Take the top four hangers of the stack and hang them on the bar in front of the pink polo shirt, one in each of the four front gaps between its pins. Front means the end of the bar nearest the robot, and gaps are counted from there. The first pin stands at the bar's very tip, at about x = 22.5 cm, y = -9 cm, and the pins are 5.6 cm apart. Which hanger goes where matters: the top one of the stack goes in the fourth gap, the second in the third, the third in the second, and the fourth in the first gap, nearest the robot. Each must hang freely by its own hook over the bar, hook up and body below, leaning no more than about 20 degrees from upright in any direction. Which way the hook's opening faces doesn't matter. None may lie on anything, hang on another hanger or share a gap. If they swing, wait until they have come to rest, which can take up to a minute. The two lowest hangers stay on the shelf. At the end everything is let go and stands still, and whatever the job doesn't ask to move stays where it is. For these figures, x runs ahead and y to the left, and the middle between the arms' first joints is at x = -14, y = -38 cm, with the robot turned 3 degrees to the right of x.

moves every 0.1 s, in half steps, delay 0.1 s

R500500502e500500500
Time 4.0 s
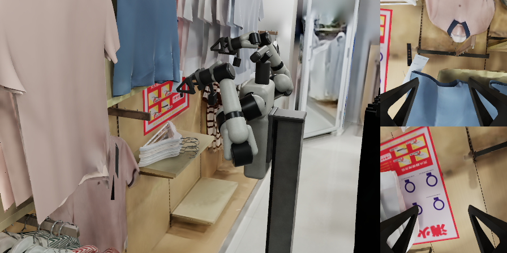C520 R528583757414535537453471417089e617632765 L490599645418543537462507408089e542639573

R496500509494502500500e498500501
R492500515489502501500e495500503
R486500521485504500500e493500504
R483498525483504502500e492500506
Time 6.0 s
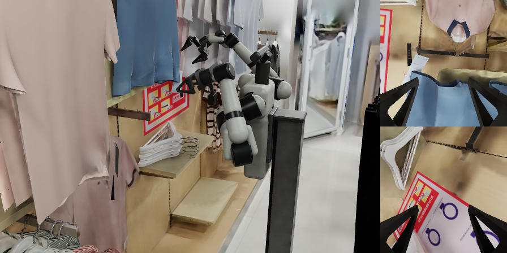C520 R492595777423564503437425478089e599624776 L490599645418543537462507408089e542639573

R450536494470508488500e469486507
R454536486472508487500e469484507
R457540483477510486500e472484505
R462540480479510486500e474484504
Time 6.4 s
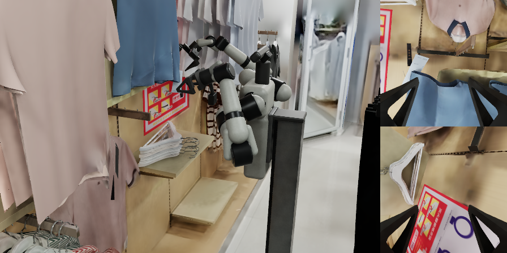C520 R482605774431572493428431496089e593621777 L490599645418543537462507408089e542639573

R465542475479508484500e475484502
R470544472482508483500e475482500
R474544471485510484500e477482500
R480542472489510485500e480484499
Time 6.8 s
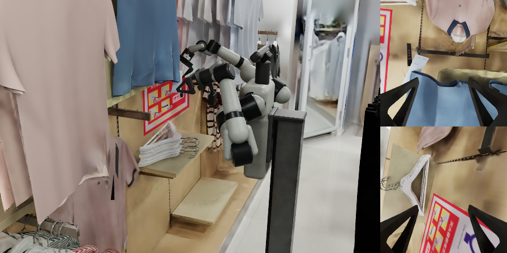C520 R476616768441579486419442509089e588617778 L490599645418543537462507408089e542639573

R484544471489508485500e482486498
R489542470491508485500e482486498
R492540473493508486500e484486498
R494536476495506486500e484486496
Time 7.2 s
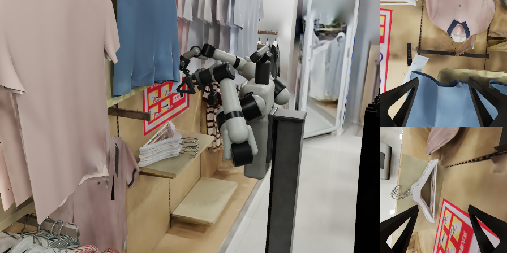C520 R474626762451585483413453518089e585613777 L490599645418543537462507408089e542639573

R496532476497506489500e486488497
R499526481498506491500e488490497
R499524487500506492500e490492498
R499520489500506494500e490496498
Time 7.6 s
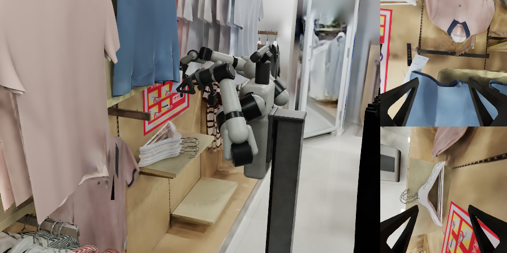C520 R474632757458589482410462521089e583610777 L490599645418543537462507408089e542639573

R498514491499504496500e492498498
R497508495e494500499
R497506497e496502499
R496504501
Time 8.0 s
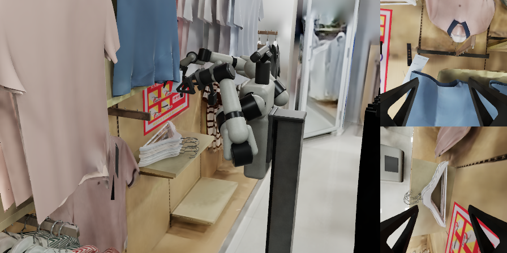C520 R475635756461590483409465523089e582609776 L490599645418543537462507408089e542639573

R498504501
R498504501
R498504500
R498504500
hold
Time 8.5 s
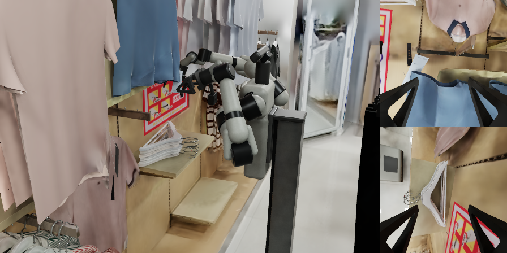C520 R475635756460590483409464523089e582609776 L490599645418543537462507408089e542639573

hold
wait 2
R492514500501506494500
R486528499504510491500
R479546493504516484500
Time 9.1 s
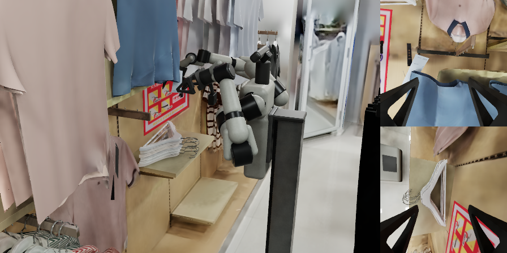C520 R473637756461591485410465525089e580610776 L490599645418543537462507408089e542639573

R474554496509522482500
R468574490510528478500e426498475
R464584487511532474500e412492465
R463586493513534474500
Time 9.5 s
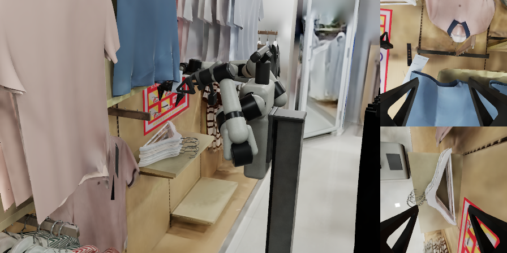C520 R469653755474597498411477540089e568612772 L490599645418543537462507408089e542639573

R462584488512532476500
R471596484510530476500
R477608484509530473500e409514434
R486596488505524479500e428512441
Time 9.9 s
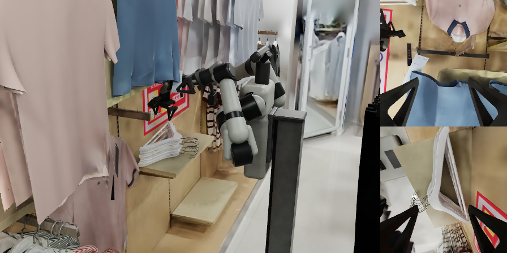C520 R462673756493599512420487559089e550615763 L490599645418543537462507408089e542639573

R490576489503518486500
R490544491501510494500
R496538493501506494500
R502526500
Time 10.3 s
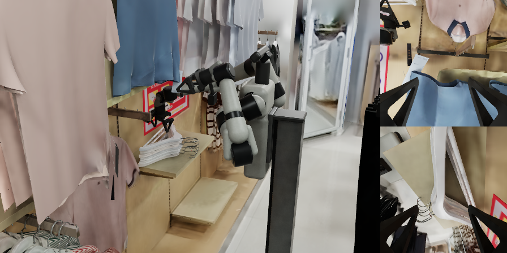C520 R460686754503599514426492567089e540618754 L490599645418543537462507408089e542639573

R502512500
hold
R501500504
R501500504
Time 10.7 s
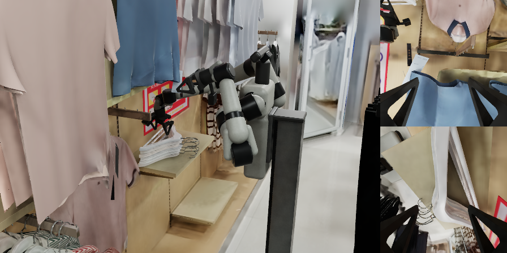C520 R461689754504599514427493568089e539619753 L490599645418543537462507408089e542639573

R501500504
R501500504
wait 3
R503524503500502502460
R505548505500502502460
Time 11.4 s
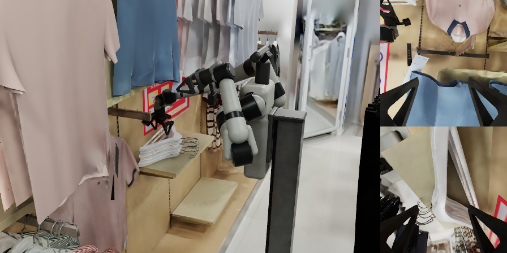C520 R461689754504599515427493568082e539620753 L490599645418543537462507408089e542639573

R507566504498500501467
R506568501498500500487
R500550498
R498534493
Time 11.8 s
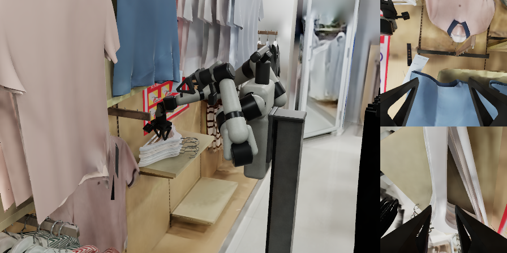C520 R462700756503599515428492569041e540626753 L490599645418543537462507408089e542639573

R494520492
R495512497
R495506497
R497504495
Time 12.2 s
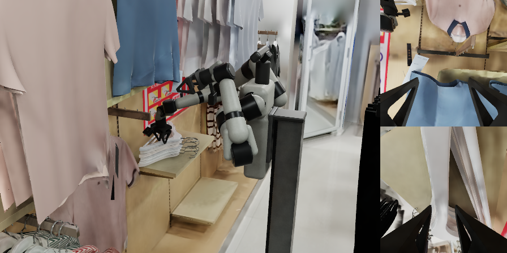C520 R461704756503599515428492569041e539629752 L490599645418543537462507408089e542639573

R497502495500498502460
R497500495500498502460
R500502498498500500473
R500500498498500500479
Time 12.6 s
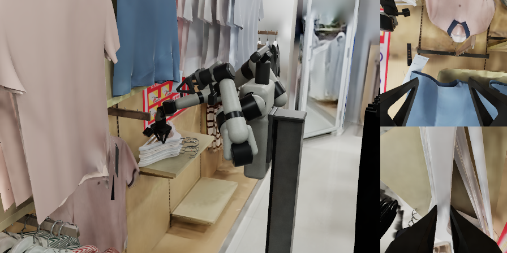C520 R461704756503599515428491569021e539629752 L490599645418543537462507408089e542639573

R500500498498500500479
R500500498500500500479
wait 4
R500488498
R502472499
R510450494496504499490
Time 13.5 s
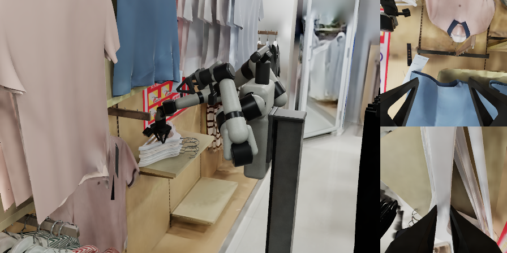C520 R461704755503599515428492569021e540629752 L490599645418543537462507408089e542639573

R516428500496512501490
R538420495490524498490
R556420481484530496490
R573426471479536493490
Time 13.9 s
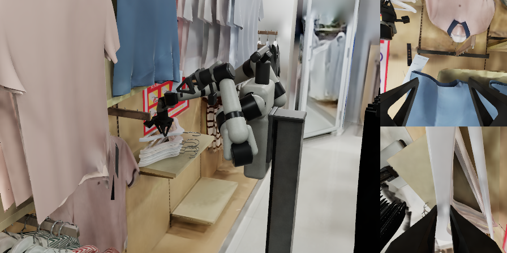C520 R466691750504600507435497576021e542622755 L490599645418543537462507408089e542639573

R580430469475540492490e532424529
R581438465471540491490
R579432464471542493490e547420528
R579430450460546496490e561442538
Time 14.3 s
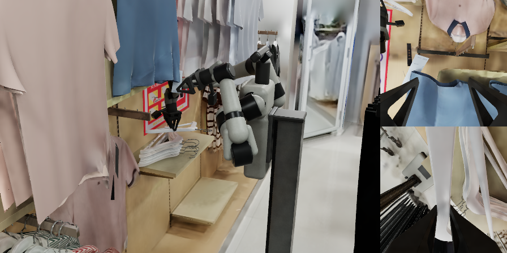C520 R479681741510599489452515586021e547612760 L490599645418543537462507408089e542639573

R577426439451550498490e579440540
R566438426441552504490e591442541
R551446420436554509490e599448539
R536466422435554513490e600470537
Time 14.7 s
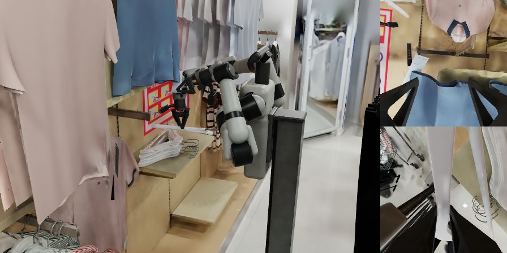C520 R489675729506592462469538587021e555605764 L490599645418543537462507408089e542639573

R519486433442548516490e589492533
R507508448457540516490
R505520448460536513490
R498516442460536513490
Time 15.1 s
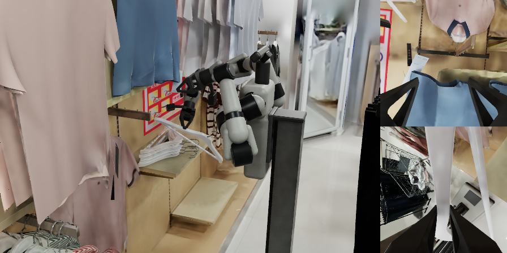C520 R491672713479570432487567573021e570603770 L490599645418543537462507408089e542639573

R492514442460536513490
R489514437460538513490
R488512433460538511490
R486506431459538508490
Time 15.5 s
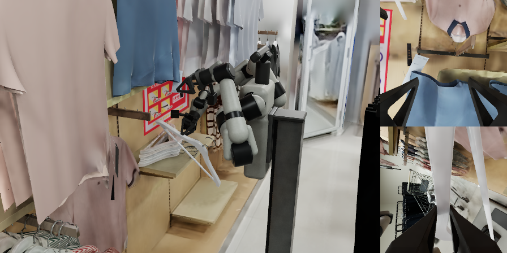C520 R488674700454546424495584554021e576611772 L490599645418543537462507408089e542639573

R484502432459540508490
R485498428459540508490
R485492420459536508490e496608483
R485484422459536506490e492616473
